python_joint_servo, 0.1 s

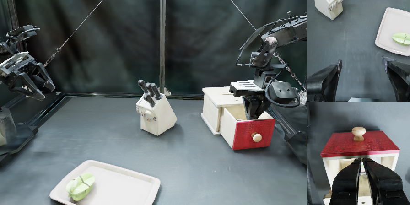R joints -17 -23 51 -1 59 -118, 68 -269 93, 2 3 -100, -22 97 3, 0. L joints -6 -77 68 12 50 -16, 16 291 181, 6 -76 -65, -100 -9 1, 69. Camera -583 -35 416, 92 6 -40, 7 -100 0
right.servo_j([-0.296, -0.399, 0.897, -0.017, 1.027, -2.067])
right.gripper.move(0.000)
left.servo_j([-0.108, -1.336, 1.179, 0.209, 0.874, -0.280])
left.gripper.move(0.069)

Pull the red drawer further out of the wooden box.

right.servo_j([-0.254, -0.415, 0.923, -0.020, 1.031, -2.031])
